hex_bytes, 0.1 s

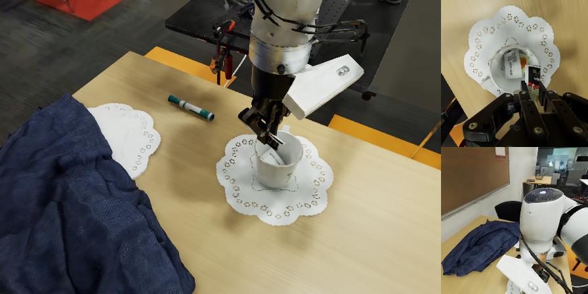R 86 483 446, 0 100 1, -75 1 -66, 19. Camera 619, 0 76 65, 100 0 0

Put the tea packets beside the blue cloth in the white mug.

81B7D9801800800800C63
